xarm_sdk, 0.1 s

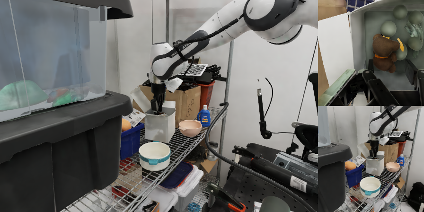R 780 -148 120, 11 -10 -99, -30 95 -13, 51. Camera 185 579 453, 60 -74 -30, -78 -63 0
arm.set_servo_cartesian([780.0, -147.9, 120.3, -172.7, 4.2, -162.0])
arm.set_gripper_position(490)

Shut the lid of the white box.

arm.set_servo_cartesian([784.6, -150.9, 122.5, -171.9, 4.8, -162.6])
arm.set_gripper_position(489)
